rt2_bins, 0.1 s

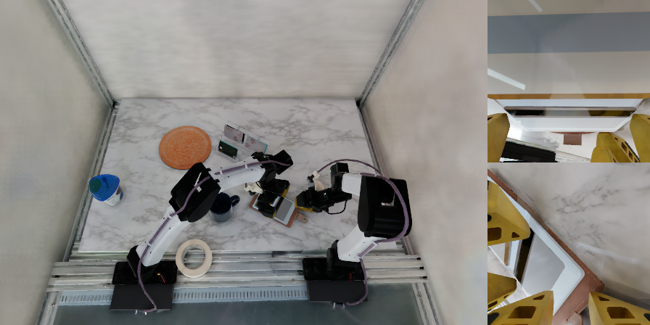R 223 -217 20, 5 67 -74, -3 -74 -67, 24. L 226 -142 21, -25 -36 -90, 86 -52 -3, 84. Camera -160 16 970, 51 -3 -86, -2 -100 2

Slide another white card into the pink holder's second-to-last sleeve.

0 128 128 128 128 128 128 189 128 128 128 128 127 129 40
